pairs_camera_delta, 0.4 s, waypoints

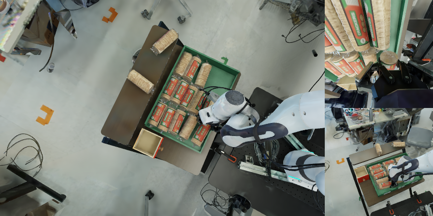R 220 97 1147, -16 40 90, 86 51 -7, 54. Camera 1225, 0 -12 -99

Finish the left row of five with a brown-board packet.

position x=-8 y=+7 z=+28 rotation rx=+0.4 ry=+0.1 rz=-2.0 grip=-40
